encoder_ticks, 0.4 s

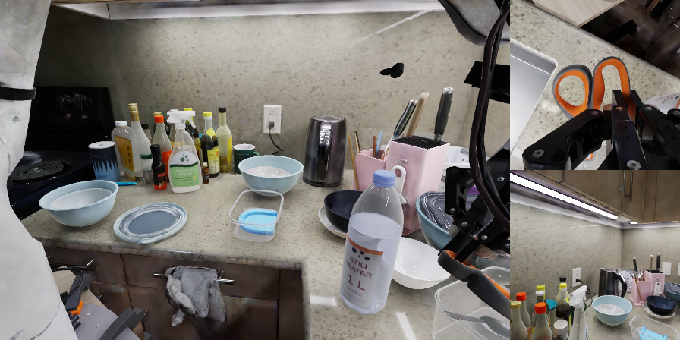R joints -24 23 -32 -98 9 88 -23, 312 -398 209, -31 38 -87, 59 80 13, 9. Camera -10 -354 400, 76 54 -36, 58 -81 0
1778,2312,1681,929,2149,3049,1784,9

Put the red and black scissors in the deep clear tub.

1747,2386,1691,1020,2193,3002,1765,0
